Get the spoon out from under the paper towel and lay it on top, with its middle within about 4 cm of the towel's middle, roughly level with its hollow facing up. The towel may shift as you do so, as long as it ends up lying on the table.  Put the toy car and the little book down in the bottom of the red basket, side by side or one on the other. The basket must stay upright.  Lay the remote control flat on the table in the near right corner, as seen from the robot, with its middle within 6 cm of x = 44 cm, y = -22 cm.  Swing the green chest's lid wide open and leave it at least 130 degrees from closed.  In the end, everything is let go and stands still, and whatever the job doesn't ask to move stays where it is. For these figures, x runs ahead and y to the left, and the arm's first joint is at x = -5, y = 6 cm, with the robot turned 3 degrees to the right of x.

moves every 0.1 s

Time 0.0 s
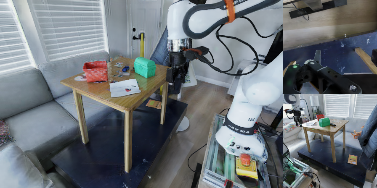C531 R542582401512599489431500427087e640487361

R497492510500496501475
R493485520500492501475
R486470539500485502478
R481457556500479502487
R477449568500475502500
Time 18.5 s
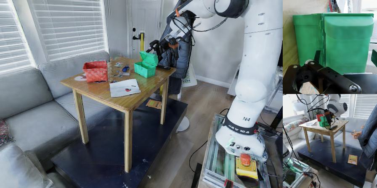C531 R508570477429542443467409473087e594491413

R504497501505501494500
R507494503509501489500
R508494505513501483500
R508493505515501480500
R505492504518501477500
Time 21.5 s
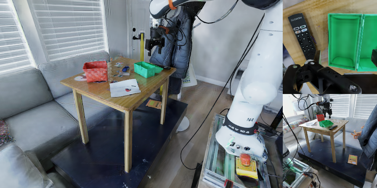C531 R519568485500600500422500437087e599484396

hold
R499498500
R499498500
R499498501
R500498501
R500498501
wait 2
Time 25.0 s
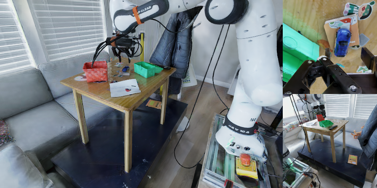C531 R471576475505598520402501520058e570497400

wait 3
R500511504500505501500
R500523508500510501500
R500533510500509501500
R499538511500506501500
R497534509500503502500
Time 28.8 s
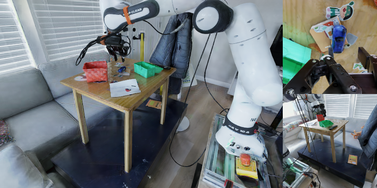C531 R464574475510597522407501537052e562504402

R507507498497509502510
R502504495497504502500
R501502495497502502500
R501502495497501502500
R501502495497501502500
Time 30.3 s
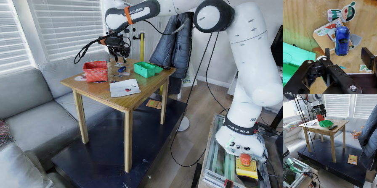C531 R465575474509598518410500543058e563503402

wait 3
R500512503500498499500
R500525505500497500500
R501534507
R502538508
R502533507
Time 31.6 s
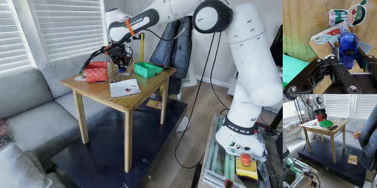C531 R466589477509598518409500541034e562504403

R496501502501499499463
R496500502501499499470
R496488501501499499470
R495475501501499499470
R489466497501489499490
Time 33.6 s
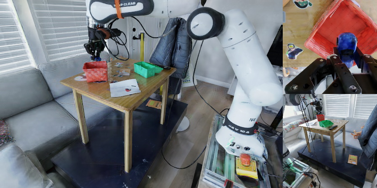C531 R430565454482598513446501416030e554512404

R486539500499490499490
R491545502499495499490
R494545503
R497544501
R499540500
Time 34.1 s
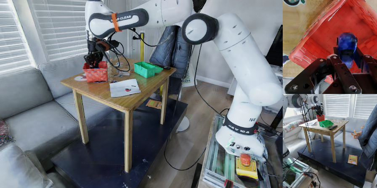C531 R427581454482598511450501413030e552517405

R500535500
R501527500
R501521501
R500513501
R500507501
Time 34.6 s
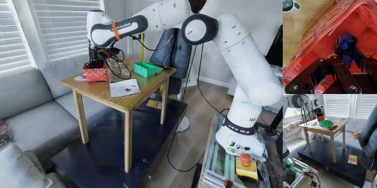C531 R427590454483598511451501413030e552517405

R499504501
R499502501
R499502501
R499502501
R499502501
R499502501
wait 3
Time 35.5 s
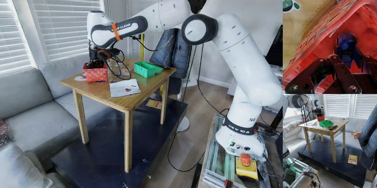C531 R427591454482598510451500413030e552517406

hold
hold
hold
R500499500500500500514
R500499500500500500511
R500492500500500500511
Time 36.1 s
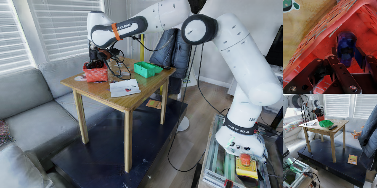C531 R427591454482598510451500413039e552517406

R500485500
R500469500
R502455500
R506444499
R508437498
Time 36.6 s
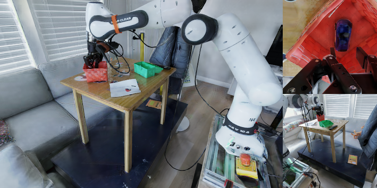C531 R426579455480597511451500413041e552517406

R521443503
R532451508
R538469510499489498540
R541482509499478499540
R544494506499468499540
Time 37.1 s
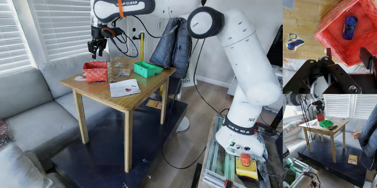C531 R433564461478597510463501407058e558511407

R545501505499462501534
R553510507500463502525
R560517509500466502516
R571528513500477501507
R578535514500488500500
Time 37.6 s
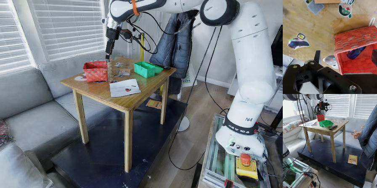C531 R449569469473596500503501400087e571501410

R579538513500495499500
R577538511
R563529505
R550520501
R533509496
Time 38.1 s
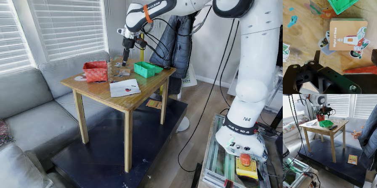C531 R469581476475597499507501400087e581494408

R521502493
R513498492
R510497493
R509497495
R508498495
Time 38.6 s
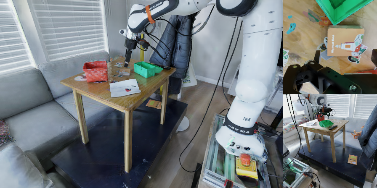C531 R472582475475597499507501400087e583492407

R507498496
R505498498
R503499499
hold
R498501499
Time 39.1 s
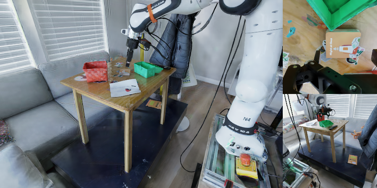C531 R474581474474597499506501400087e585491405

R497501500
R497501500
R498501501
R499501502
R499501502
R498501501
R498500501
R498500501
R494513500499501500500
R490525500499502500500
R488534500
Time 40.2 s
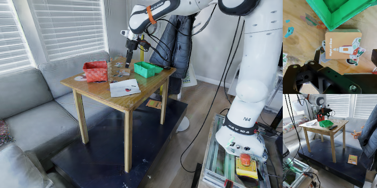C531 R473584474474597499506501400087e583492406

R487538499
R489534500
R491527500
R495516500500502500493
R497507500500502500493
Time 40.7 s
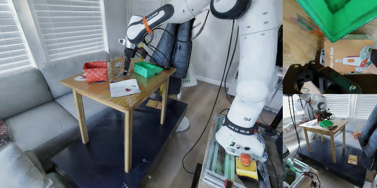C531 R469595474474597498506500400082e579495409

R499501500500502500460
R500499500500502500460
R500498500500502499460
R501497500500502499460
R500485499500502499460
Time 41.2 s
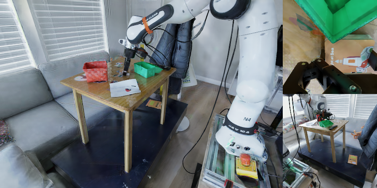C531 R469595474474596498505500400071e579495409

R500473499500502499460
R492457495
R485446489
R476435483
R469429479
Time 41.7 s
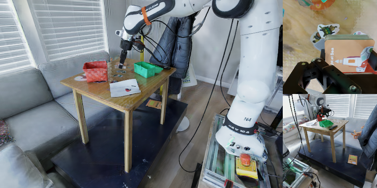C531 R462580471472596499504500400071e579494407

R471439482500507497490
R475450487500514497490
R483470494500526496490
R490484499500534496490
R486495498500538496490
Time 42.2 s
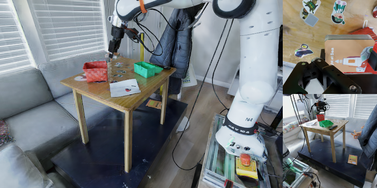C531 R453564465472596505479499402071e576494404

R481500495500539496490
R460502486501528496490
R443503479501517497490
R438505478501508497490
R439507482501505497490
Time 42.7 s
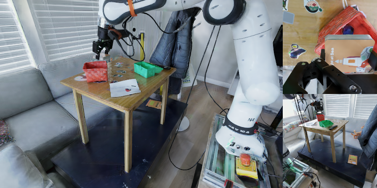C531 R437564454474596511454498411071e567500402

R456513494501503497490
R471518503501503497490
R487515510502503497490
R497508513502503496490
R501501512502502497490
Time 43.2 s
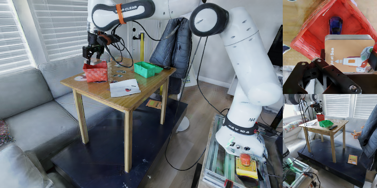C531 R427570452475596511453498412071e557509404

R503497509502502497490
R504497508502502497490
R505498507502502497490
R503500506501502497490
R502501504
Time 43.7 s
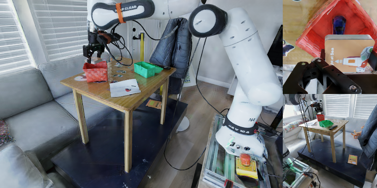C531 R428569453477597512452500413071e556510404

R500501503
R499501501
hold
hold
hold
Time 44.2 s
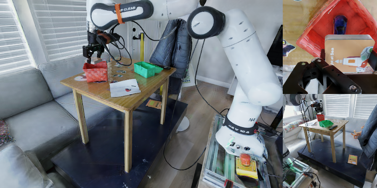C531 R428569454478597513451500413071e555512404

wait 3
R502511499
R503522499
R503534499
R501542499
R500539500
R500533500
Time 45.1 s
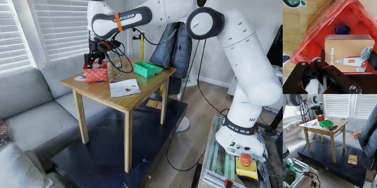C531 R428580454480597512451501413071e555512405

R500520500
R500509500
R500503500501500503490
R500500501501500503490
hold
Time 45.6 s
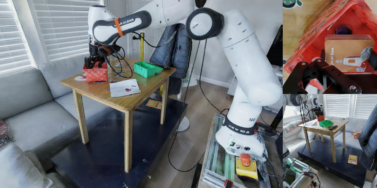C531 R427584454478597513451500413071e555512405

R504499500
R505498499
R504497499
R503498500
hold
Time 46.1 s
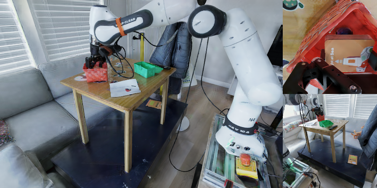C531 R429584454478597513451500413071e556511404

hold
R498502500
R497502499
R497501499
R497501499
R497500499500499500514
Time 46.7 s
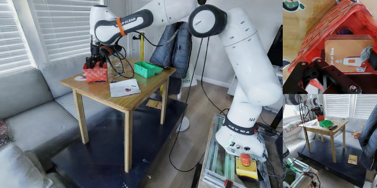C531 R429584454478597513451500413071e557510404

R497500499500499500508
R497493500500499500508
R498487501
R499470501
R500456501
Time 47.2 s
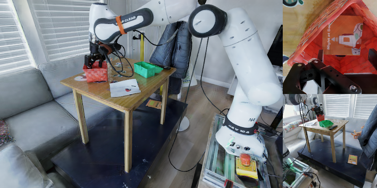C531 R428580454476596514451500413079e557510404

R513449496
R524448491
R541456483494498497460
R554466476489496497460
R559480472477491498460
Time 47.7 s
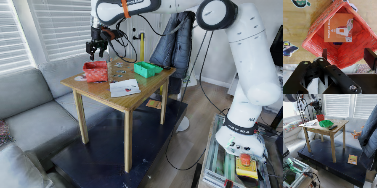C531 R434563451475596510451496413062e563503403

R560489472467487499460
R557497474460485500466
R551501476457484501475
R541506477460484502485
R532509476463485503494
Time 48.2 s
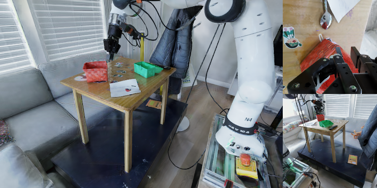C531 R454562444478590462463457418022e573499409

R519528479475488503500
R511545482484492503500
R505546484491494503500
R500540486494496503500
R497521490496498504500
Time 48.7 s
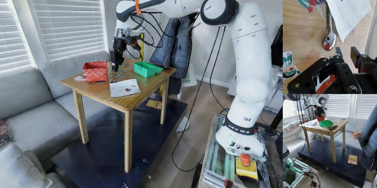C531 R459578441482583447469444423022e572502414

R496507494497499504500
R496498496498499504500
R496495497498499504500
R496495497498499504500
R496495497498499504500
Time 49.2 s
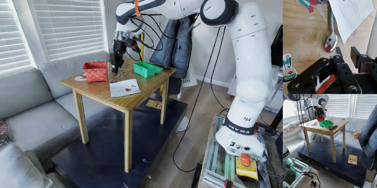C531 R459580440481582446470443423022e572502414

R497496498498500503500
R499497499
hold
hold
hold
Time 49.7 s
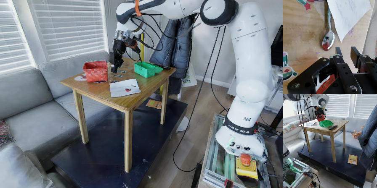C531 R458579439479581445472441424022e572502415

hold
hold
hold
hold
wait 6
R509511496
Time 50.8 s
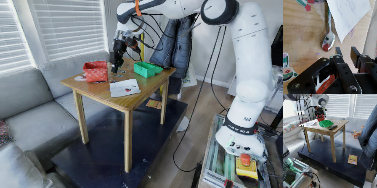C531 R459579439479581445471441424022e573501414

R518522493
R521531492500501500500
R520534492
R515526494
R509518496
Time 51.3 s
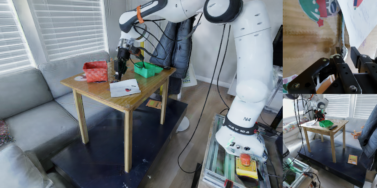C531 R464590437479581445470441425022e575499413

R505509498
R502505499
R501503499
R501504499
R501504499
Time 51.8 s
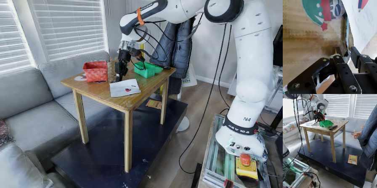C531 R464591437479581445470441425022e575499413

R501504499
R501504499
R501504499
R501504499
R501504499
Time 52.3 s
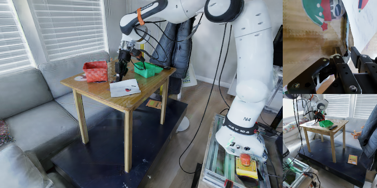C531 R465591437478581445470441425022e575499412

R501504499
R501504499
R500504499
R500504499
R500504499
R500504499
R500504499
R499503498
R498501496
R497501494
R496501493
R495501492
R495501491
R494501491
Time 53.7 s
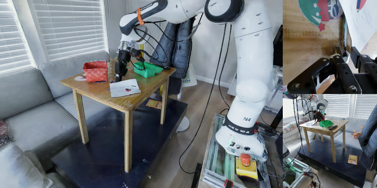C531 R464591436479581445471441425022e575499412

R494501491
R493501491
R493501491
R493501492501501499477
R494501494501501499477
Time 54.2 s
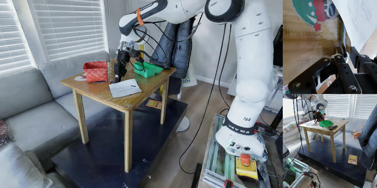C531 R463592434478580445472441425016e575499412

R495499495501501499480
R496495497501501498488
R498496501501497498493
R499494503501493498493
R503494508501485498493
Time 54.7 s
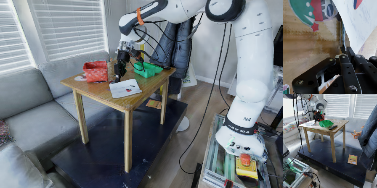C531 R464591433479581444474441424006e575499412

R505494512501478498493
R506496518500473498494
R505497523500470498494
R503496524501472498495
R501494523502475498495
